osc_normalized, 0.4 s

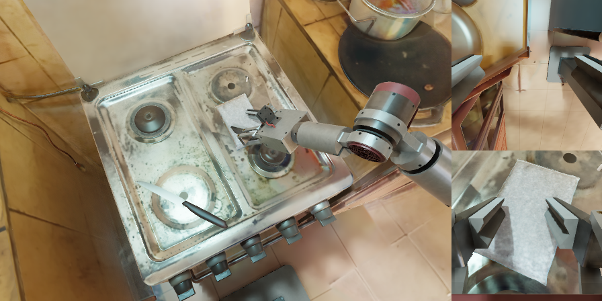R 564 -94 21, 66 22 -72, 37 -93 5, 43. L 317 465 129, -1 -1 -100, 3 -100 1, 83. Camera 272 96 680, 34 -16 -93, -43 -90 0

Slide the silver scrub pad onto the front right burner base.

[0.000, -0.143, 0.003, 0.008, 0.003, -0.035, -0.01, 0.000, 0.000, 0.000, 0.000, 0.000, 0.000, -1.00]
